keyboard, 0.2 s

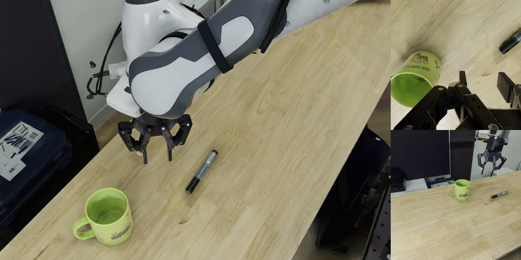R -77 717 503, -2 99 -16, 98 5 20, 46. Camera 862, 0 78 62, 100 0 0

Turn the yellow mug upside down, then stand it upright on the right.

> a17 f3 s16 i2 q5
